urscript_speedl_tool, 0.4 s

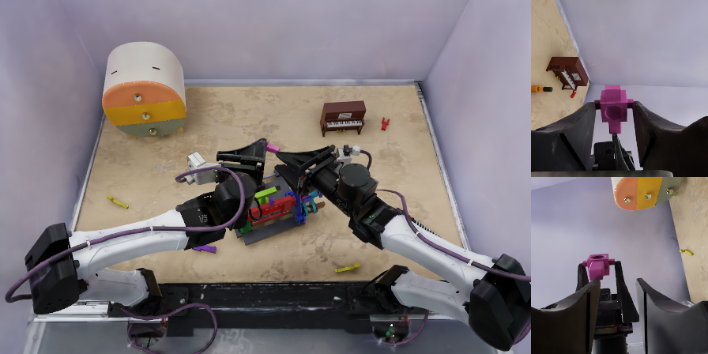R 44 695 430, -65 13 75, -4 98 -20, 38. L -13 672 446, 7 14 99, 8 -99 14, 39. Camera 966, 0 87 49, 100 0 0

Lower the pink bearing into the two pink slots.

speedl(in_tool([-0.002, -0.001, 0.014, 0.01, -0.02, 0.00]), a=5) # right
rq_move(149) # right
speedl(in_tool([0.006, 0.000, 0.000, -0.01, 0.02, 0.01]), a=5) # left
rq_move(255) # left
